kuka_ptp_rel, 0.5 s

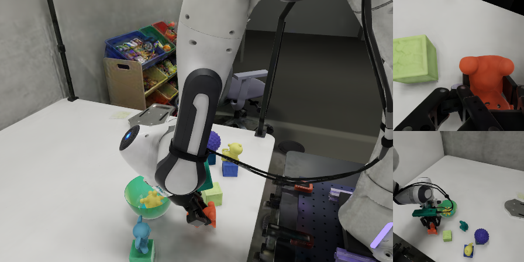R joints 13 42 -5 -124 -13 136 -3, 395 8 49, -45 -29 -85, -42 90 -8, 44. Camera 242 520 657, 29 -80 -52, -94 -34 0

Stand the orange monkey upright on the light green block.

PTP_REL {A1 8.43, A2 -3.86, A3 -6.92, A4 -2.16, A5 -2.19, A6 -3.02, A7 21.32}
GRIP(4.1)
